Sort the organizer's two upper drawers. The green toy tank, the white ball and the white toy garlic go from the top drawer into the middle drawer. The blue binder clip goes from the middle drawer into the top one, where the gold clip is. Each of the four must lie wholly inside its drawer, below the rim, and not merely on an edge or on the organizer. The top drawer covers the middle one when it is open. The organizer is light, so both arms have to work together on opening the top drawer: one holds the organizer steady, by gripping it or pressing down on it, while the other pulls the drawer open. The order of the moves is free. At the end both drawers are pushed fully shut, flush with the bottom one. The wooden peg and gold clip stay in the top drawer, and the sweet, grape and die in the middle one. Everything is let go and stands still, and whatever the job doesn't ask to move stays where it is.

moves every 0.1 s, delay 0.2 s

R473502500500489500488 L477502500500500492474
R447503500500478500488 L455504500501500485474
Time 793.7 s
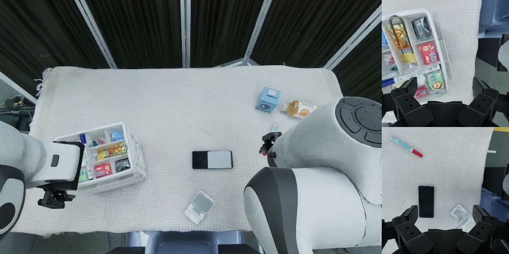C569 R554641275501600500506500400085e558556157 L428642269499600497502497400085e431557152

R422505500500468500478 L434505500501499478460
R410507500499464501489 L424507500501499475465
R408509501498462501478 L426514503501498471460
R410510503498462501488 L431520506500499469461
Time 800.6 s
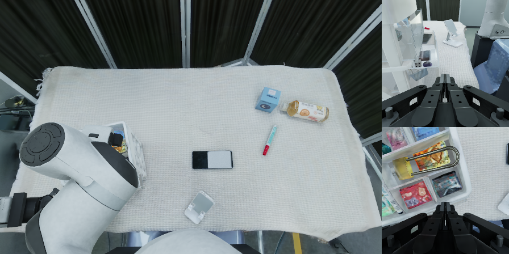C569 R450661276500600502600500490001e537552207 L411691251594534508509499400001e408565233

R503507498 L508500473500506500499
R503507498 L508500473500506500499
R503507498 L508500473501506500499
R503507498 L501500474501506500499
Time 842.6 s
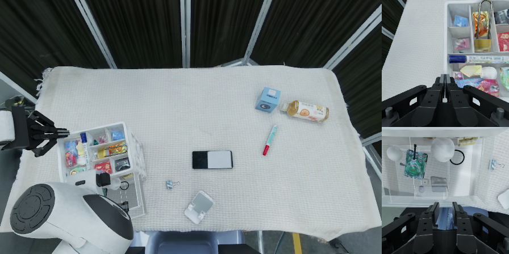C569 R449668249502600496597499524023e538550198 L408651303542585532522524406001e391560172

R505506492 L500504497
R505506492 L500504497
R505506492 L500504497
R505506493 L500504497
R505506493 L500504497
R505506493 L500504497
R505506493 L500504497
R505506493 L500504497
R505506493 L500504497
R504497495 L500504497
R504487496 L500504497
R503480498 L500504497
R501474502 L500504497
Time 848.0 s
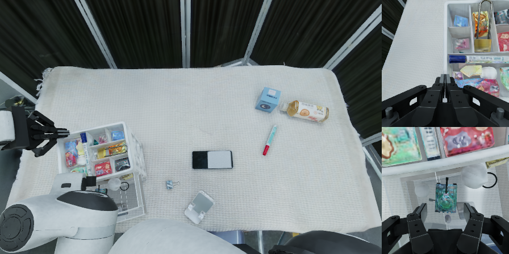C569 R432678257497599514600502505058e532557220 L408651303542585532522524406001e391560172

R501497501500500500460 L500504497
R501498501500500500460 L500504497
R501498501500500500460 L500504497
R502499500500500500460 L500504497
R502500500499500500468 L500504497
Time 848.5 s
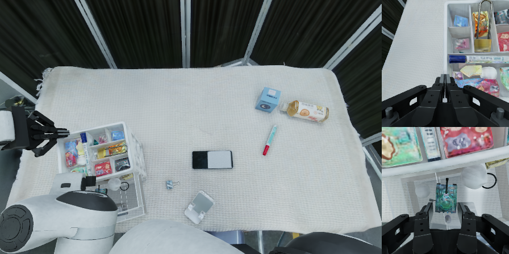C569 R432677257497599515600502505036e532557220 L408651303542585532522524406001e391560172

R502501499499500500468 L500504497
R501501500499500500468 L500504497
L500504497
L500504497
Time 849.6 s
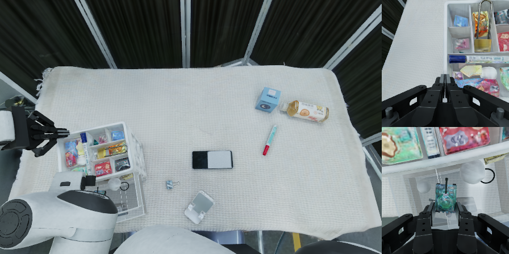C569 R432673255496600509600503503032e534555217 L408651303542585532522524406001e391560172

R513472481488529494490 L500504497
R515486477491537494490 L500504497
R518494473493542493490 L500504497
R520497472495544492490 L500504497
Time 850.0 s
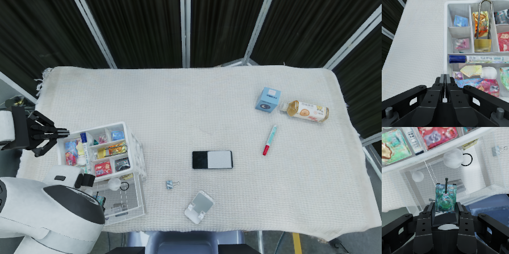C569 R436661250501600497598498482032e536552208 L408651303542585532522524406001e391560172

R522497472497544492490 L500504497
R522497474498540492490 L500504497
R521496476499536493490 L500504497
R519498479499532494490 L500504497
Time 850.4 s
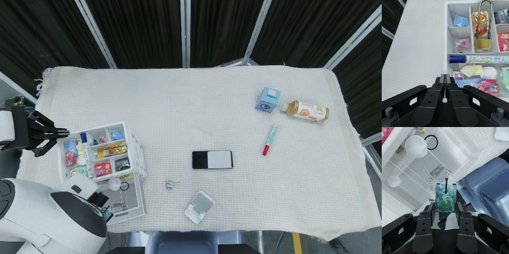C569 R441661241504599487578489438032e537551201 L408651303542585532522524406001e391560172

R517500481499530494490 L500504497
R514510486499522495490 L500504497
R510519490499515496490 L500504497
R505525493499509498490 L500504497
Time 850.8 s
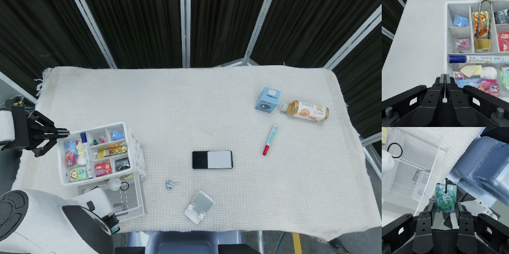C569 R446662236504599485555485418032e538550193 L408651303542585532522524406001e391560172

R500528496499505499490 L500504497
R496527499498502500490 L500504497
R493525502 L500504497
R490519508 L500504497
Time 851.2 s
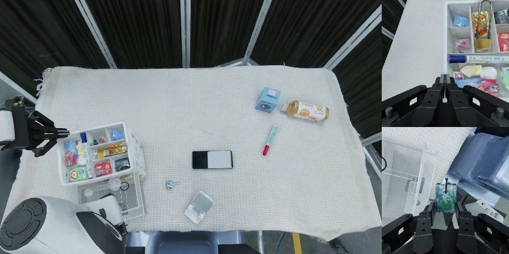C569 R449668235505599486548485414032e538550193 L408651303542585532522524406001e391560172

R488513512 L500504497
R486508521503500501490 L500504497
R482503529509500503490 L500504497
R480500536519500505490 L500504497
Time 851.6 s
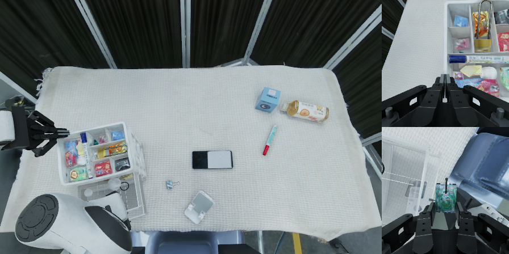C569 R449674238505599487548486414032e537550200 L408651303542585532522524406001e391560172

R479499540526500507490 L500504497
R481500538526500508490 L500504497
R484501533524500507490 L500504497
R488502525515500505490 L500504497
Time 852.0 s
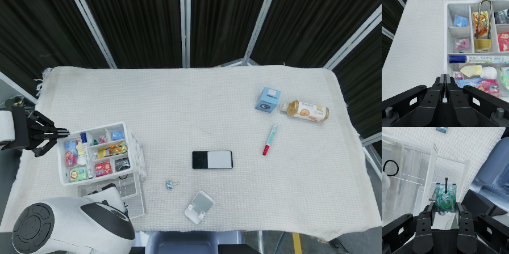C569 R445674249500600507548506413032e537551202 L408651303542585532522524406001e391560172

R489501520507500503490 L500504497
R489502516 L500504497
R488502516 L500504497
R487502512 L500504497
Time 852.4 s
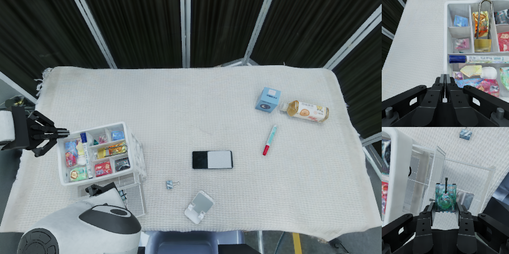C569 R444674258496597525548524415032e537551203 L408651303542585532522524406001e391560172

R486502507 L500504497
R489504502498490499490 L500504497
R493505498498480496490 L500504497
R496506495497469494490 L500504497
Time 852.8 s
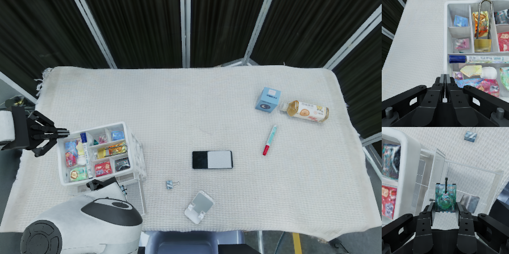C569 R444674260496597525549524416032e537551205 L408651303542585532522524406001e391560172

R499507493496463493490 L500504497
R502507491496460493490 L500504497
R504507491496458493490 L500504497
R506506490497458493490 L500504497
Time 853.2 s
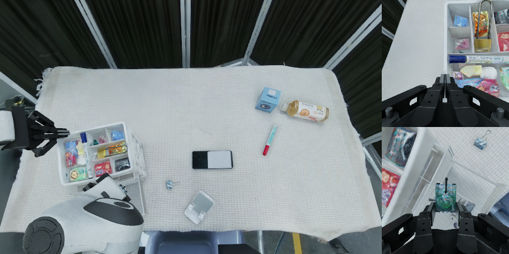C569 R444675260495597522572518433032e537551205 L408651303542585532522524406001e391560172

R507505490497457492490 L500504497
R508504490498457492490 L500504497
R509503491499457492490 L500504497
R510502491499457492490 L500504497
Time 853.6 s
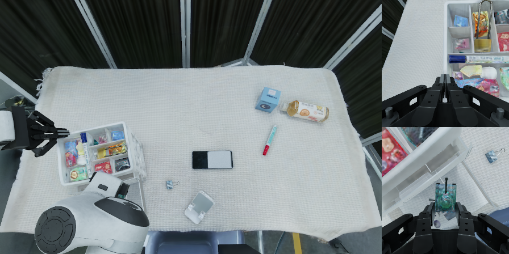C569 R446678257495599515597509476032e538551205 L408651303542585532522524406001e391560172

R511502490499457491490 L500504497
R508500493500470493490 L500504497
R505498495500483495490 L500504497
R501506498500492497490 L500504497
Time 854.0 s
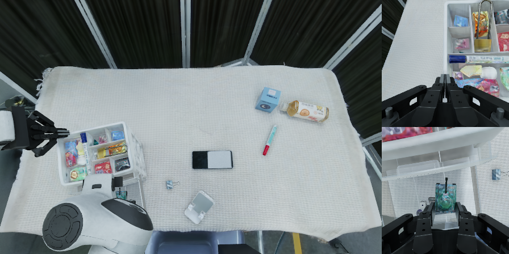C569 R449679255495599512599503513032e538551204 L408651303542585532522524406001e391560172

R500515499500496498490 L500504497
R499523501500497498490 L500504497
R496531501 L500504497
R491530503496500501490 L500504497
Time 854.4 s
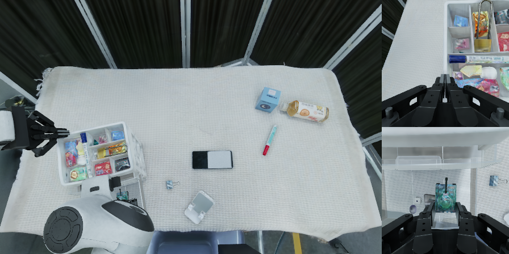C569 R451681255498599514597498524032e538551206 L408651303542585532522524406001e391560172

R488527505495500502490 L500504497
R486521507496500502490 L500504497
R484516511497500501490 L500504497
R482512513 L500504497
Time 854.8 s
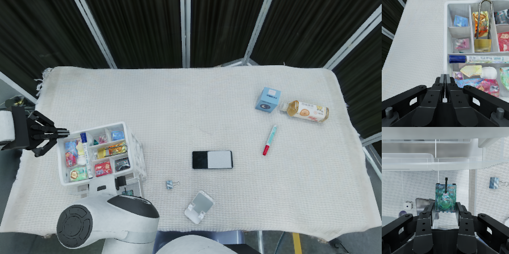C569 R452688257498599513597499524032e538553214 L408651303542585532522524406001e391560172

R482511514 L500504497
R484509510 L500504497
R486508506 L500504497
R488506502 L500504497
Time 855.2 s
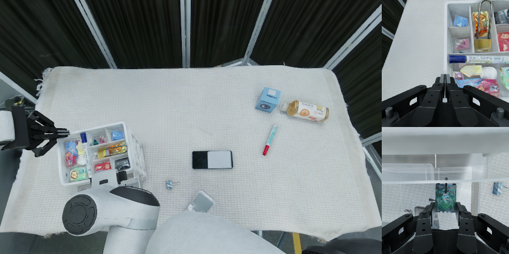C569 R451690261497599512597500524032e537555220 L408651303542585532522524406001e391560172

R489505501 L500504497
R490504501 L500504497
R490504502 L500504497
R491504502 L500504497
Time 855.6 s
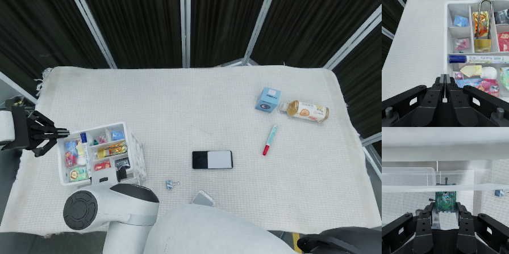C569 R450691261497599512597500524032e537556222 L408651303542585532522524406001e391560172

R494504501 L500504497
R497503501 L500504497
L500504497
L500504497
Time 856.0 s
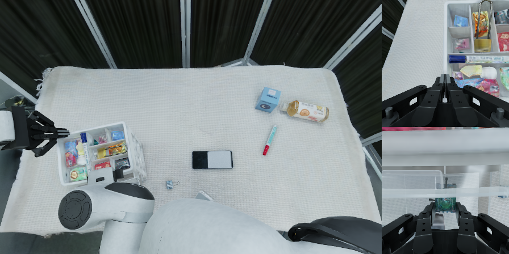C569 R447692261498599511597500524032e536557224 L408651303542585532522524406001e391560172

L500504497
R502499499 L500504497
R502499499 L500504497
R502499499 L500504497
R502499499 L500504497
R502499499 L500504497
R502499499 L500504497
R502499499 L500504497
R502499499501500500514 L500504497
R502499499501500500511 L500504497
